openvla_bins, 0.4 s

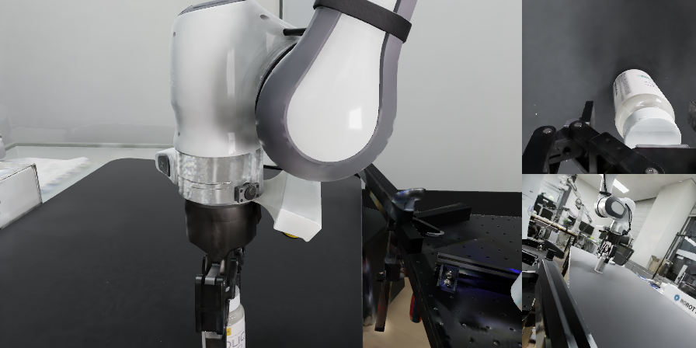R -41 172 513, 0 93 36, -11 36 -93, 88. Camera 409, 0 -93 -36

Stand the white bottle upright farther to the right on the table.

128 129 128 128 128 127 104
